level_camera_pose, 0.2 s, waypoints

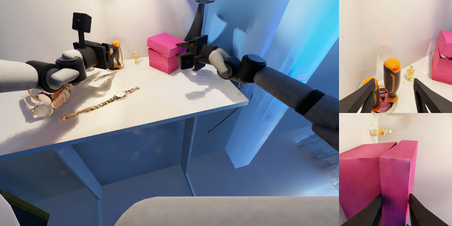R 36 266 571, -77 15 62, -5 -98 18, 32. L -203 249 543, 33 17 93, 94 -1 -33, 48. Base. Camera 348, 0 72 70, 100 0 0
R509567393423515562495402518032 L449562386533517593594499467048 B500500500

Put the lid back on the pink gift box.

R508567393425522562485403517030 L449562386533516593594499467049
